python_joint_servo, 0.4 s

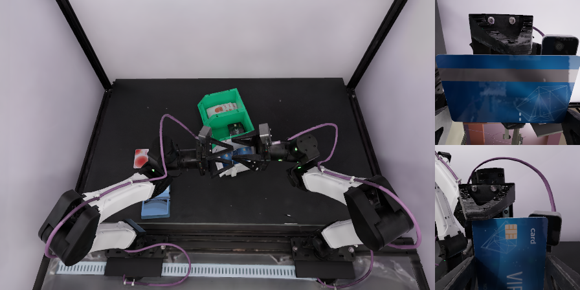R joints 28 81 31 67 -62 16, 222 -18 293, -1 99 14, 100 2 -1, 53. L joints -35 71 31 44 51 -93, 199 1 287, 6 -100 5, 1 5 100, 87. Camera -170 11 970, 51 3 -86, 2 -100 -2
right.servo_j([0.489, 1.414, 0.550, 1.173, -1.078, 0.282])
right.gripper.move(0.053)
left.servo_j([-0.614, 1.241, 0.538, 0.771, 0.886, -1.630])
left.gripper.move(0.087)

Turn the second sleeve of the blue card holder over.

right.gripper.move(0.048)
left.servo_j([-0.614, 1.241, 0.540, 0.770, 0.886, -1.630])
left.gripper.move(0.081)
